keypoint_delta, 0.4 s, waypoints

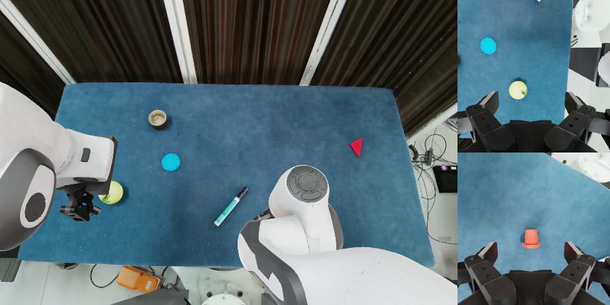R 132 813 131, 0 100 0, -91 0 -42, 85. L -263 581 149, 1 100 -1, -3 -1 -100, 85. Camera 897, 0 93 36, 100 0 0

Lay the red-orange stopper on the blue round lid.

R500519499481501495518501511
